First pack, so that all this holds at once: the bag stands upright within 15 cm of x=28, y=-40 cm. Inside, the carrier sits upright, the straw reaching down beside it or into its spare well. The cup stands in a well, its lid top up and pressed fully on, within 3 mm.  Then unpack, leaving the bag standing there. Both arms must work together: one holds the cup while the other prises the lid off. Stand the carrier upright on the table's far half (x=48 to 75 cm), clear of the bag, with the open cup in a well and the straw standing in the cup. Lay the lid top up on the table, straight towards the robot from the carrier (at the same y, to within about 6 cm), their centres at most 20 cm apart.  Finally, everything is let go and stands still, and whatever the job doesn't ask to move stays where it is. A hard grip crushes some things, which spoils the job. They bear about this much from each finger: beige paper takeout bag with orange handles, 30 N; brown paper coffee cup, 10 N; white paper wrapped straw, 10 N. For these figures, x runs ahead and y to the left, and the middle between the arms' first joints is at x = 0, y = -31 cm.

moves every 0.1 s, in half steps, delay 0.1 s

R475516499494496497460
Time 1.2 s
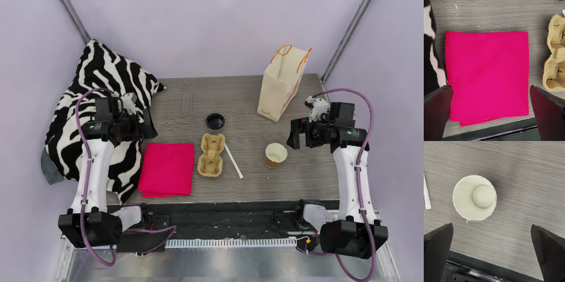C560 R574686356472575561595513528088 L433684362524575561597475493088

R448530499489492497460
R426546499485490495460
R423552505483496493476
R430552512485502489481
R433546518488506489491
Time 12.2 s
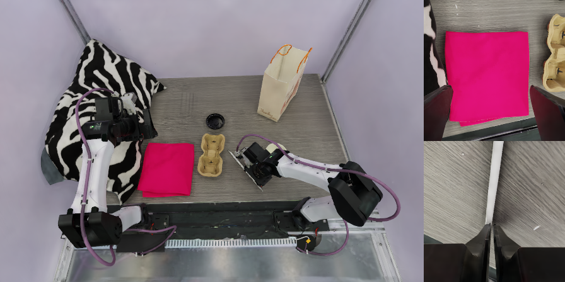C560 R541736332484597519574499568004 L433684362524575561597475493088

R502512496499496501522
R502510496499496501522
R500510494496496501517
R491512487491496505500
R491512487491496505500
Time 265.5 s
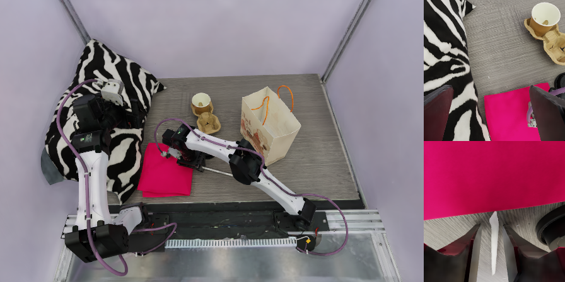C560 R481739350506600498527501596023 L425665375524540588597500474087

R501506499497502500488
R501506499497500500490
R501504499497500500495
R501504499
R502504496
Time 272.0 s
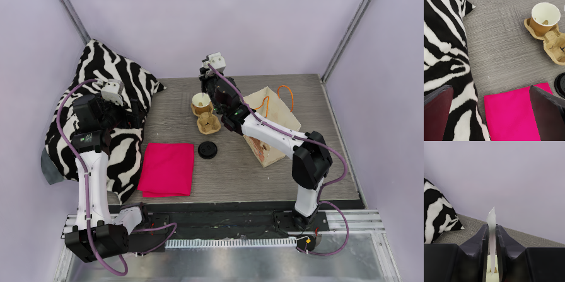C560 R488646409464485592593497536008 L425665375524540588597499474087

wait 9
R490510522
R481520547
R473542562500500497500
R468578572497500494500
R460618563491498484500
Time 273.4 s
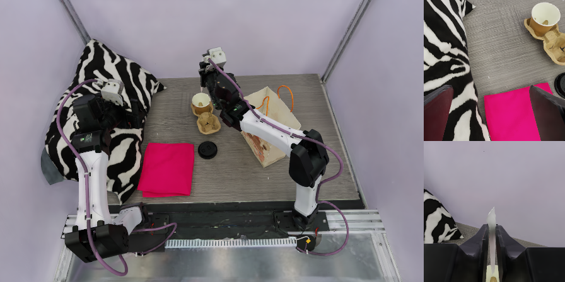C560 R487644413466482592594498534008 L425665375524540588597499474087

R454624550490498480500
R448604541491498475500
R447588537491498473500
R440586532493498466500
R438600527491500460500
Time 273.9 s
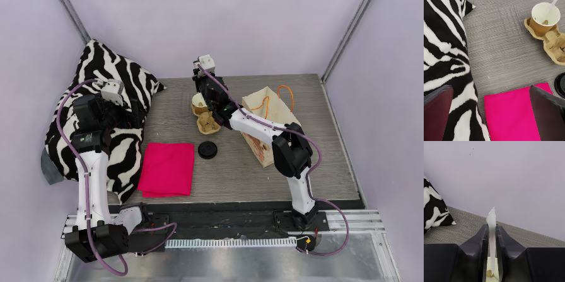C560 R481661422465491593594491534008 L425665375524540588597499474087

R430616518490502453500
R427622512490502450500
R446604509491502457500
R457592503495504459500
R469578501499504463500
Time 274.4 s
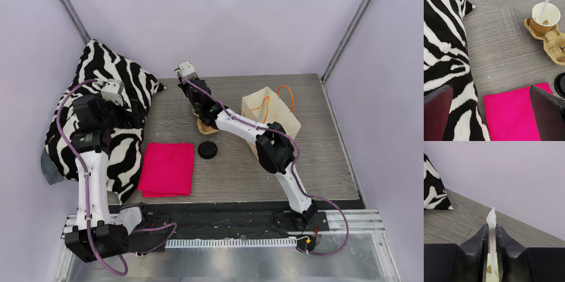C560 R469673424464501593590474535008 L425665375524540588597499474087

R469568501503504468500
R466570498503502470500
R468568497501502472500
R476558500501502477500
R482548500502502482500
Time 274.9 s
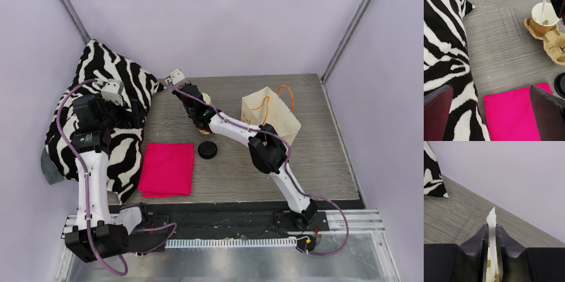C560 R465680423465504594586462534008 L425665375524540588597499474087

R484546501501502483500
R482546500502502485500
R477550499502502485500
R475554499502500485500
R477548499502500487500
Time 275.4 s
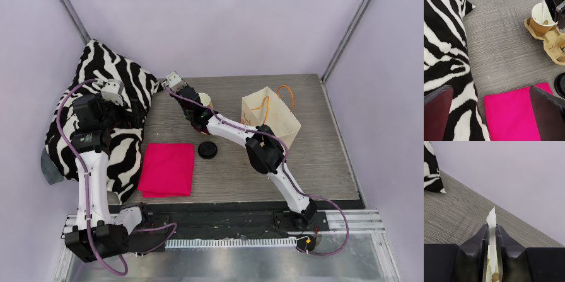C560 R464682423466505594584456533008 L425665375524540588597499474087

R482540500502500490500
R489530502502500493528
R489526502502502496528
R489526502502500496522
R489526502
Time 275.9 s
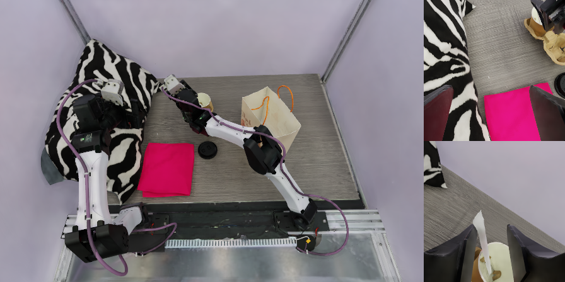C560 R463684422466506594582453533035 L425665375524540588597499474087

R489526502
R490522501
R494510500
R500496500
R501486501
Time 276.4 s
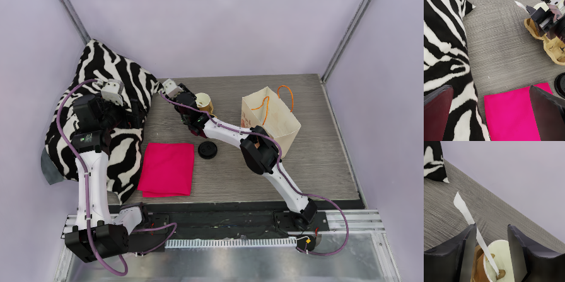C560 R461689422466508594581451533036 L425665375524540588597499474087

R503488500
R503490500
R503492500
R503494500
R503494500
R503494500
R503494500
R503496500
R503494500
R503496500
R503496500
R503496500
R501496499
R505496485
R510494472
R520484447497502511500
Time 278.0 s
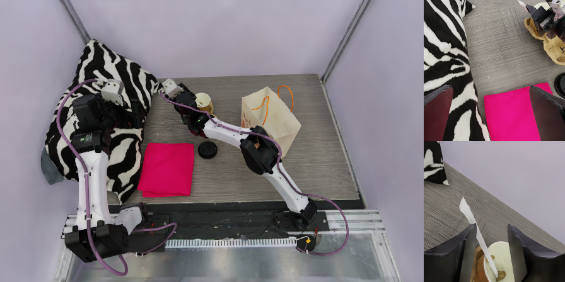C560 R461689422466507594581451533036 L425665375524540588597499474087

R523468430495502521500
R519452423494502532500
R510450442498502531500
R509458454498502531500
R512480462496502525500
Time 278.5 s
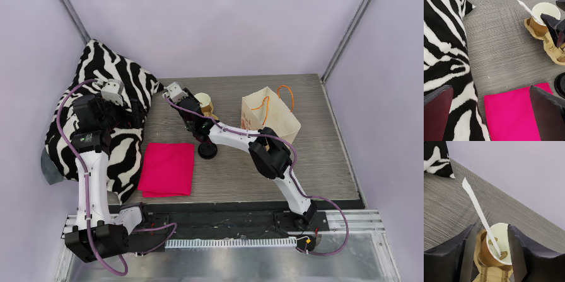C560 R465684411466507594585459534036 L425665375524540588597499474087

R513502464492502521500
R509502465492502518500
R505494466495500518500
R504492469495500515500
R504492472496500514500
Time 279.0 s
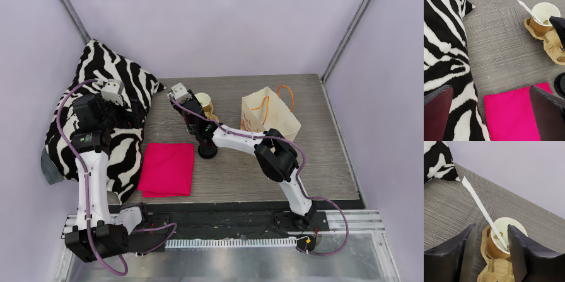C560 R467682406466507594588468534036 L425665375524540588597499474087

R505494476496500514500
R505498476497500511500
R504502478495500510500
R501502483497500508500
R501502486498500507500
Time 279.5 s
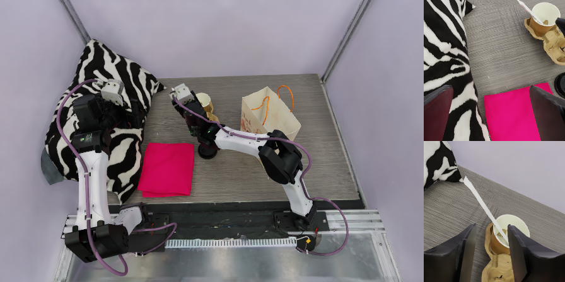C560 R469680403466506594590473534036 L425665375524540588597499474087

R501506489
R500508492
R499508490
R499506490
R498506491
